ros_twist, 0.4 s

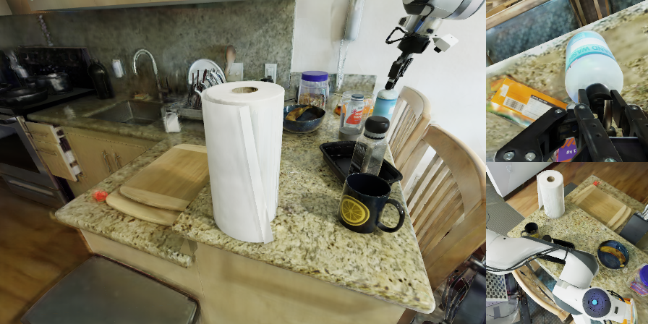R 630 -358 167, 21 1 -98, -14 99 -2, 26. Camera 248 589 388, 69 -50 -52, -60 -80 -3

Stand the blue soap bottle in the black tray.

twist: {linear: {x: -0.079, y: 0.087, z: 0.068}, angular: {x: 0.00, y: 0.00, z: -0.07}}
gripper: {position: 0.011}
